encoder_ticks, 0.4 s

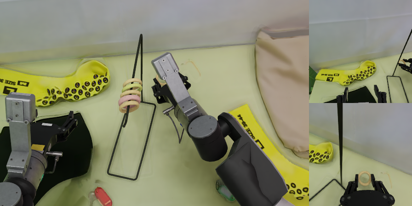R joints 21 13 -35 -85 23 42 -13, 574 -33 66, 76 25 -60, 39 -91 11, 33. L joints 8 18 2 -126 -23 60 7, 464 218 164, 80 -12 -59, -16 -99 -1, 70. Camera 172 21 983, 35 -3 -94, -8 -100 0
2288,2197,1644,1080,2311,2525,1898,33,2141,2256,2075,613,1781,2734,2125,70

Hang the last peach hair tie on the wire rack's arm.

2117,2292,1591,820,2215,2420,1810,21,2141,2256,2075,613,1781,2734,2125,70
